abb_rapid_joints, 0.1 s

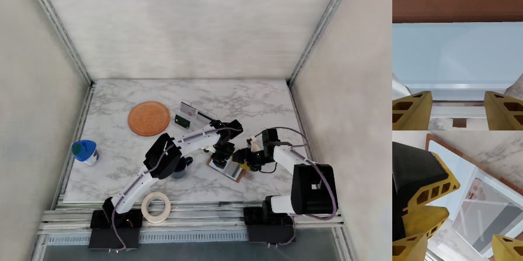R joints 1 79 34 -35 -40 13, 219 -196 56, 13 64 -76, -14 -75 -65, 55. L joints -56 143 123 -62 16 -115, 240 -151 22, -17 -26 -95, 83 -55 0, 44. Camera -160 16 970, 51 -3 -86, -2 -100 2
T_ROB_R: MoveAbsJ [1.3,79.3,33.8,-34.9,-40.3,13.1], vmax, fine, tool0;
T_ROB_R: g_MoveTo 54.9;
T_ROB_L: MoveAbsJ [-56.2,143.2,122.6,-61.7,15.6,-114.6], vmax, fine, tool0;
T_ROB_L: g_MoveTo 44.4;

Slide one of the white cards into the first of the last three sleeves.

T_ROB_R: MoveAbsJ [-5.2,83.4,37.2,-43.0,-41.2,-0.1], vmax, fine, tool0;
T_ROB_R: g_MoveTo 63.5;
T_ROB_L: MoveAbsJ [-55.4,141.3,119.3,-58.4,18.9,-114.7], vmax, fine, tool0;
T_ROB_L: g_MoveTo 29.6;
